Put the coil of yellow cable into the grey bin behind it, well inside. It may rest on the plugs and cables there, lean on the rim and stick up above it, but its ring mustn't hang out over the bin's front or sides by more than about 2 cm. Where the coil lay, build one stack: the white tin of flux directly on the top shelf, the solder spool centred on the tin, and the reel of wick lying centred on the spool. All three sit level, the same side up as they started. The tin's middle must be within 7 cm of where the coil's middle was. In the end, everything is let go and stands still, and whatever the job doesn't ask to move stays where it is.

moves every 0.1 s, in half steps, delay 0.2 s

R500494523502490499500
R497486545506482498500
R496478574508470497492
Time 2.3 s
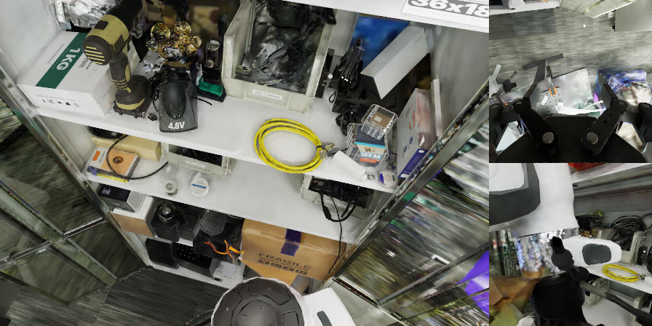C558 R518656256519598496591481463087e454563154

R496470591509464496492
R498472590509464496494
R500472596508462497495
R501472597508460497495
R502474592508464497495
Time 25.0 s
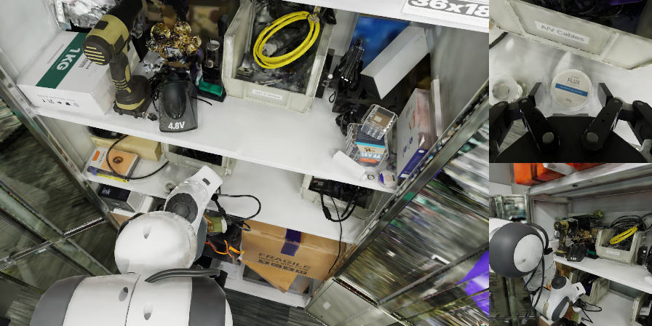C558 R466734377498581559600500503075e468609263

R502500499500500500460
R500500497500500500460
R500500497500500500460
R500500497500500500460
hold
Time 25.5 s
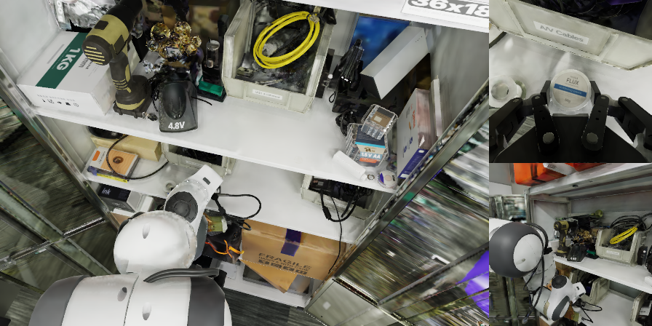C558 R466734377499581559600500503056e468608263

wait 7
R500476487
R503452478
R509422446
R516396415500502500490
R521382386
R522376367500504500490
R512404390
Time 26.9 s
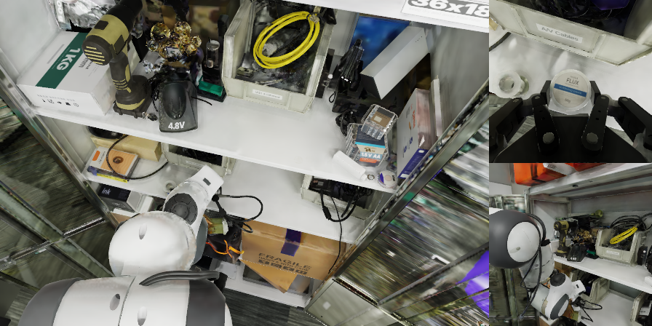C558 R468728373499581559600499502056e469602260

R513400392500504503490
R517392394
R529374397501506502490
R539358402501506502490
R546346415501508502490
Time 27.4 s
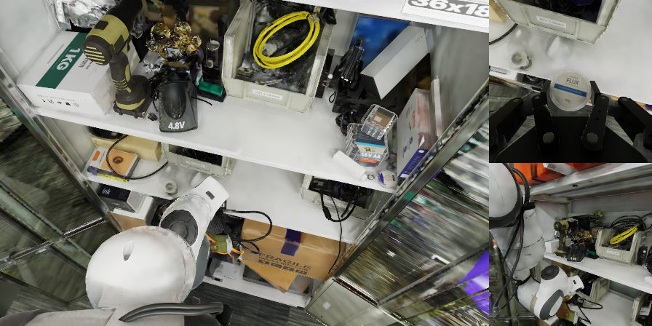C558 R473712356502581558600499498056e471583248

R550342427498508501490
R552340440498510501490
R555340450498510501490
R557344456498510501490
R557346459500510500490
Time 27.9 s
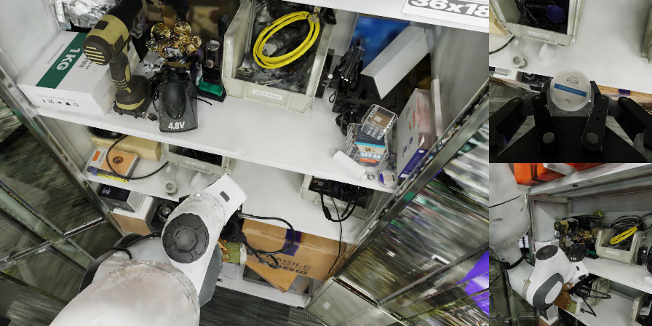C558 R484688345505581559600500491056e472566227

R555348463500510500490
R555350463500510500490
R561354471499512498490
R567354482499512498490
R572378508500510497490
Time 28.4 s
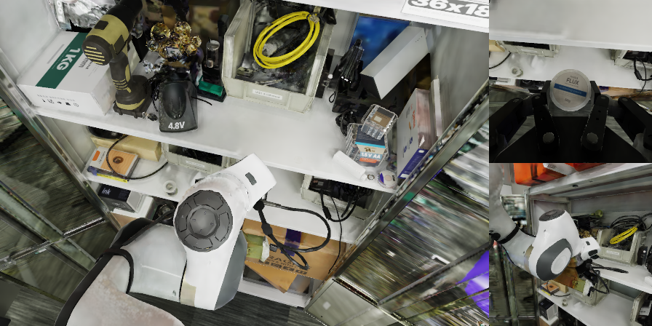C558 R496662340509581558598501482056e472558207

R573404533500508497490
R572428551499506496490
R566458573499504496490
R564478590
R563492603499502496490
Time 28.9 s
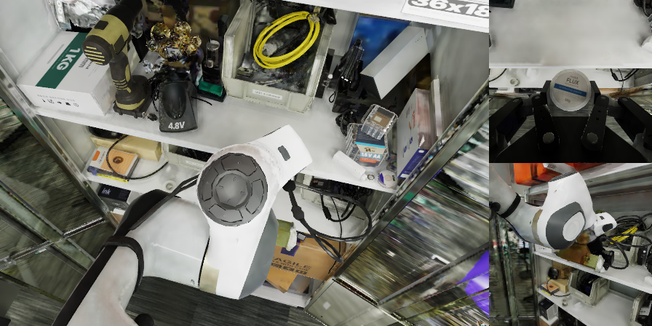C558 R509643341513581557597502475056e472556199

R548498586
R547510588
R543516583499498496490
R544518580
R533510563
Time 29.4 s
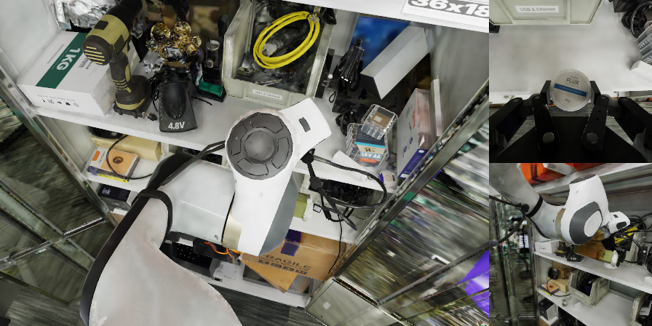C558 R517644353515581556596502471056e474559210

R525516549499496496490
R516518538499496496490
R513520530501494494490
R512514526502494496490
R512510526504494495490
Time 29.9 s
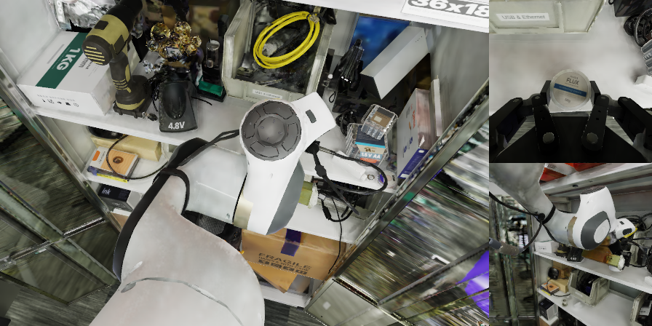C558 R521650359516582555595502470056e476562219

R511506524504494495490
R508500524505494494490
R507500522505494494490
R507500522506494495490
R506500521504494495490
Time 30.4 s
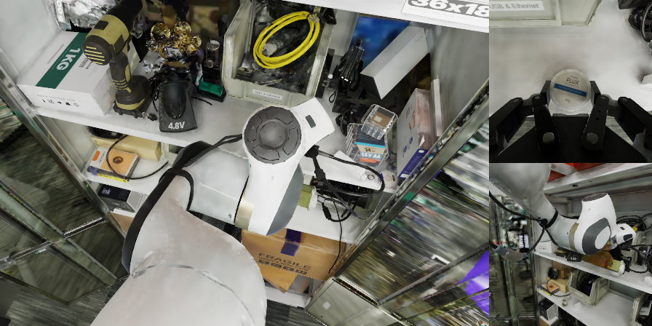C558 R521654360516583554595501470056e477564222

R505500519504494495490
R505500516504494495490
R505502516504494495490
R505502516504494495490
R505502516504494495490
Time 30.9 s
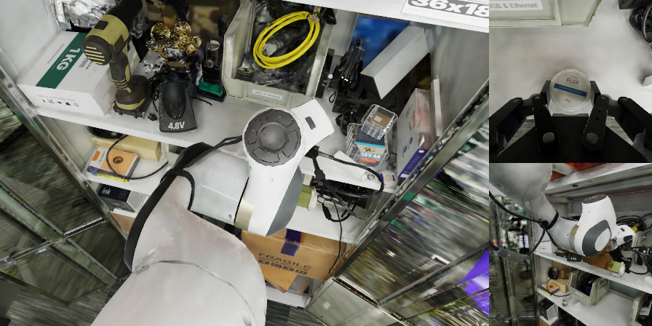C558 R522655361516582555595501470056e477564223

R504502515502494496490
R504502515502494496490
R503502513
R501502512
R502500509
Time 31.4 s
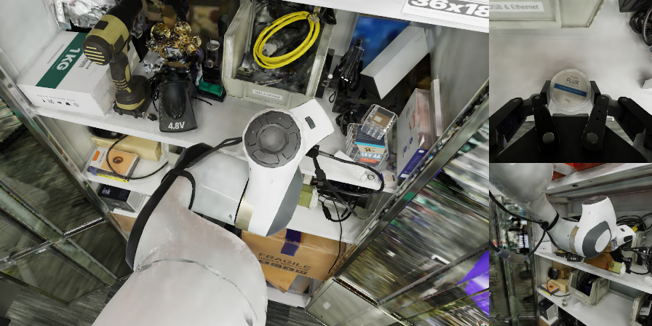C558 R522655361516581556596500471056e477564223

R501500504
R500500503
hold
hold
R499500498500500500529
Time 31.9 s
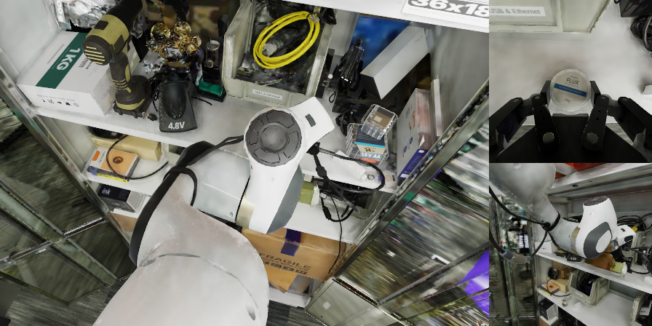C558 R522655363516581557596500472056e478565224

R499502498500500500529
R499500498500500500529
R499498498500500500521
R499492498500500500512
R499490498
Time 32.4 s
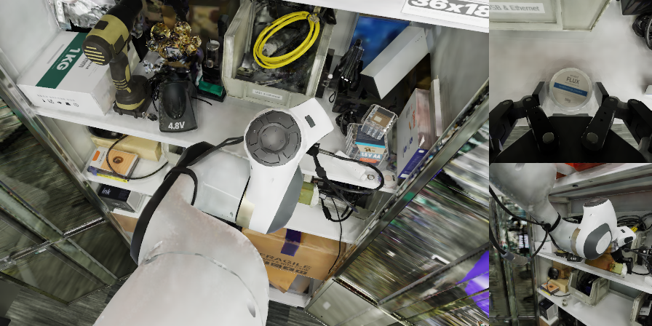C558 R522656363516581556596500473076e478565225

R499490498
R500492497
R499494496
R499496496
R499496496
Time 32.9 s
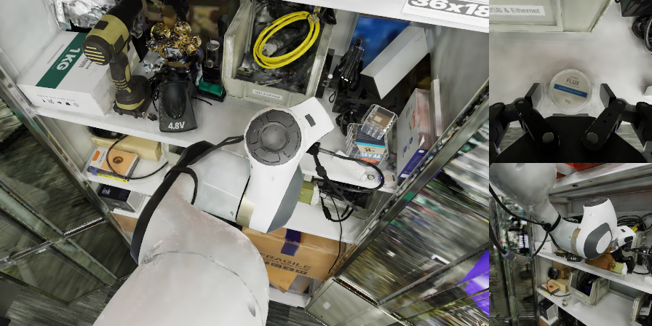C558 R522656363516581556596500473085e478565225

R498498494
R498500494
R494480479
R490462464
R475450444
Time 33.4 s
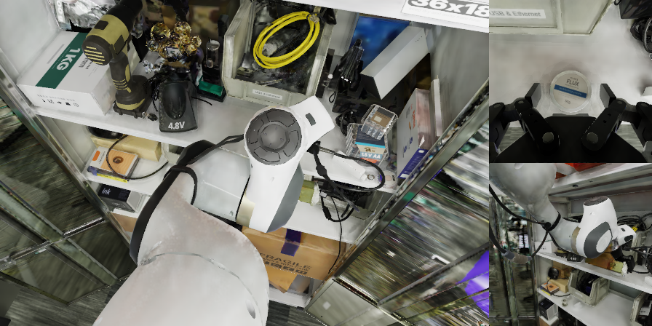C558 R522655363516581557596500473085e477565223

R460446425498498501500
R455456421
R441476417498496501500
R431494417497496500500
R423506415497494500500
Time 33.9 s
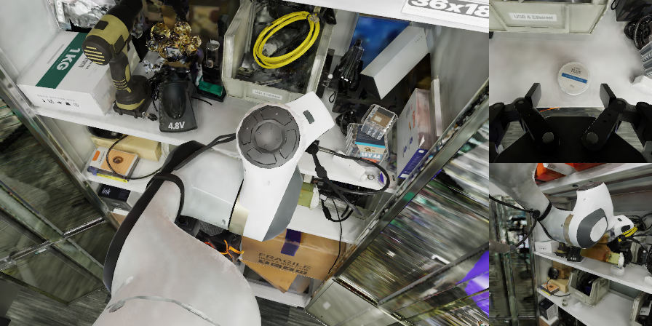C558 R518645356515580557597500474085e475561215

R439508436
R437520447501496502500
R433530458503494500500
R424544463503492500500
R442534474504494499500
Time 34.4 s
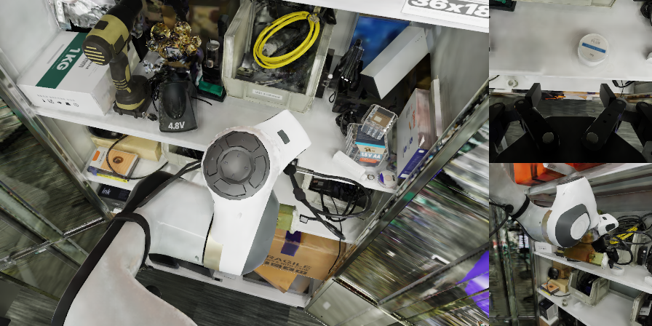C558 R507646345512582556598500479085e472557204

R444542482504494499500
R444548492504494499500
R436560499504494499500
R450548503506496501500
R451556512506496501493
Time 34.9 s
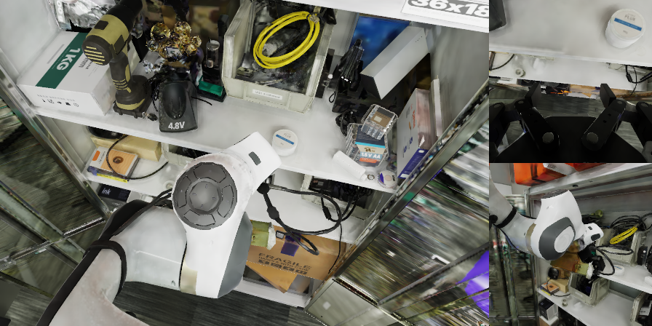C558 R495654341509582556599499486085e471557202

R452564519506494501493
R444574522504492502495
R456562521504494502500
R455564524504494502500
R454566525504492499500
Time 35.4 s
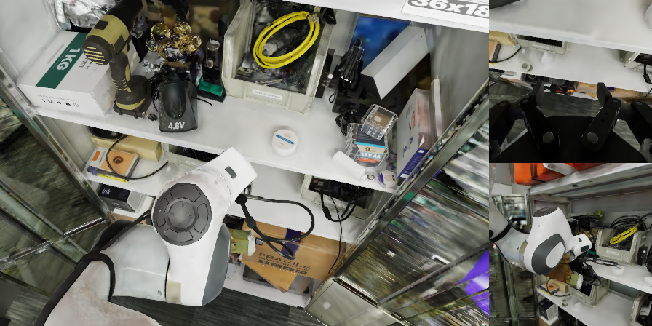C558 R485664341506582557600500491077e470558207

R447572526504490499500
R457558523504492499500
R458562524504492499495
R455566527504492499495
R446574531504490499500
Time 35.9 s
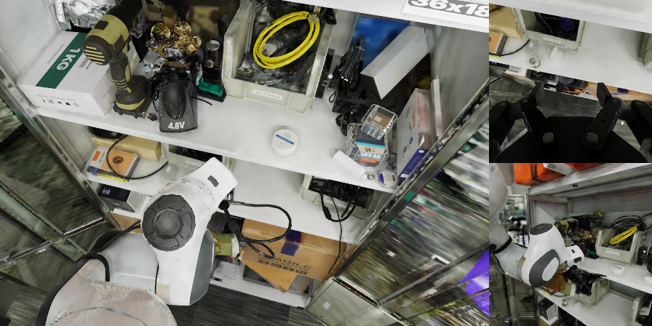C558 R477676343502582557600500496077e470561217

R457558530504492499500
R458562540504492499500
R459564549504492499500
R451572555504490499500
R462558549506492498500
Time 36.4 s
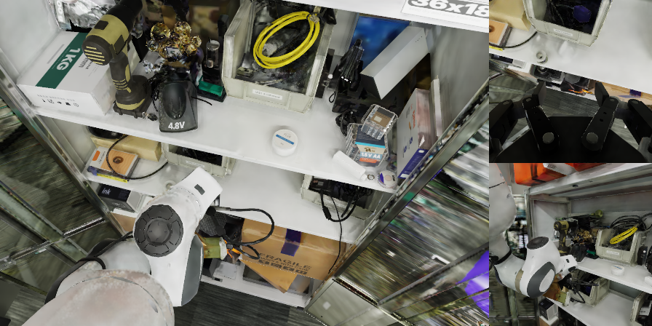C558 R468687345499582557600500501072e469565226

R461562555507490500500
R462566562507490500500
R459572569504488499500
R471558560504490499500
R473556563504492499500
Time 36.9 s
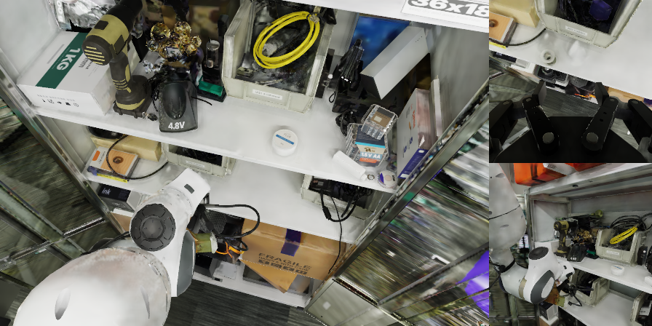C558 R461697350496582557600500506072e467572236

R476550561507492500500
R476548561507492500500
R477544555506492501500
R480540550506494501500
R486532541506496501500
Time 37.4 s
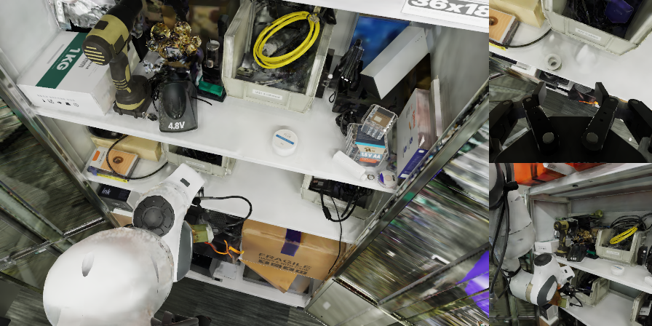C558 R456706358494582556599500510072e467579245

R490526536504496499500
R491524532504496499500
R490522530504496499500
R489524528504496499500
R488524527504496499500
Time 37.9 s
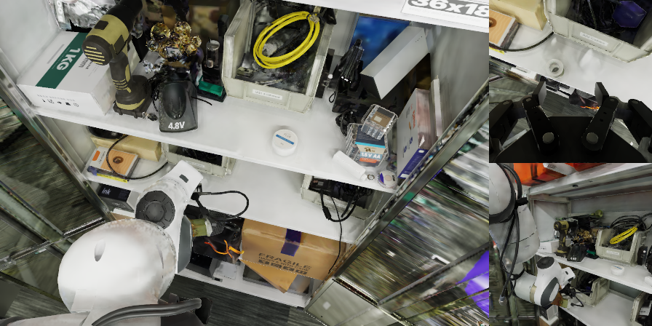C558 R454709363493582557599500512072e467584249

R487524525504496499500
R489520521
R489516518
R492512516
R493510513
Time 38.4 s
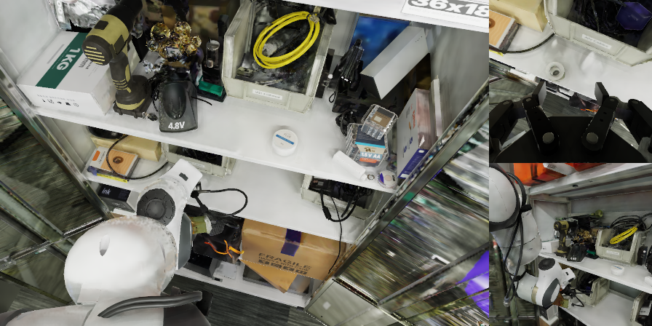C558 R454712365492582557599500513072e466586251

R494510512
R493510510
R494510509
R496508508
R499506506
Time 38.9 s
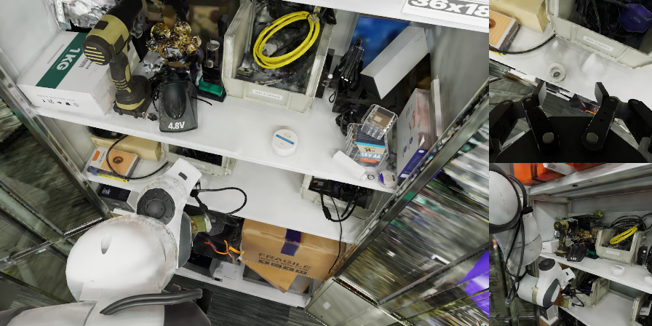C558 R453712366492582557599500514072e466587252

R500500503
hold
R502496499
R502496499
R503498498
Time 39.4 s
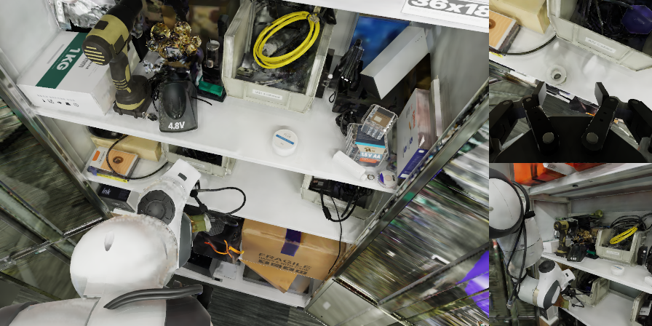C558 R452713367492581558599499514072e466589253

R502498496
R502498496
R500498497
R500498497
R500498497
R500498497
R500498497
R500498497
R500498497
R500498497
R500498497
R490514500
R478532504
R467552510
R458572517
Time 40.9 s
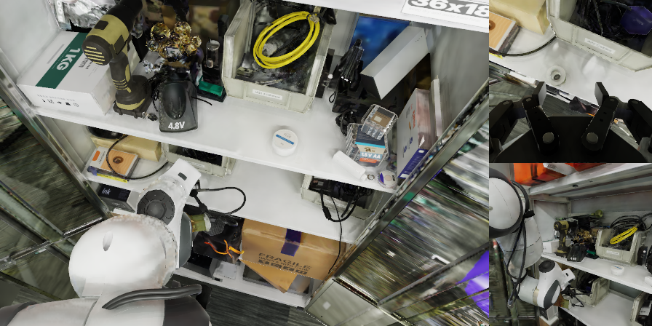C558 R452713367492581558599500514072e465589253

R460582530
R468580540
R480566540
R489556541
R496548541
